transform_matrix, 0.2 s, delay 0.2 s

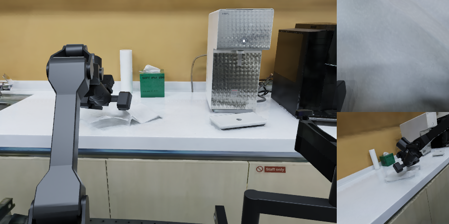R 620 68 40, 75 -14 -65, -16 -99 2, 86. Camera -340 -186 344, 95 4 -31, 5 -100 0
matrix: 0.642 -0.163 0.749 0.620 -0.091 -0.986 -0.137 0.068 0.761 0.020 -0.648 0.040; gripper: 0.086

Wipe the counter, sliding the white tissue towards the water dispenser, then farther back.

matrix: 0.646 -0.165 0.745 0.620 -0.093 -0.986 -0.138 0.068 0.758 0.020 -0.652 0.031
